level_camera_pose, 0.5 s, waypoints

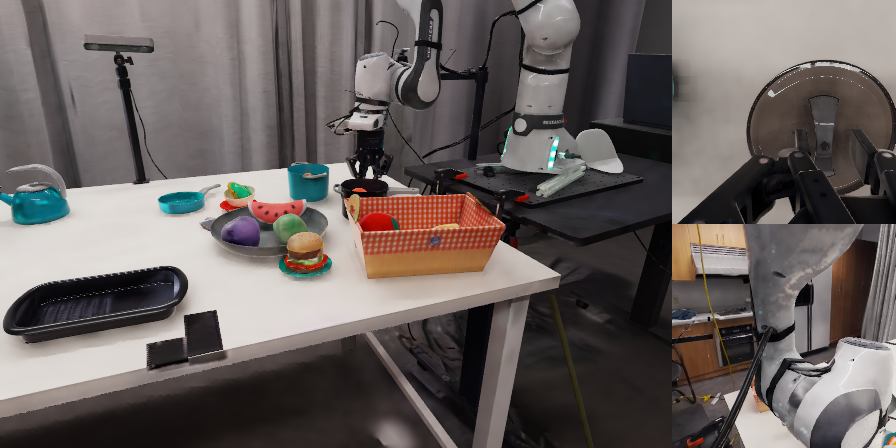R 91 370 1177, 0 100 -1, 92 1 39, 34. Camera 392, 0 38 93, 100 0 0
R523593544500600499592501539034

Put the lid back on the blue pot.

R523592544500600500592500539000
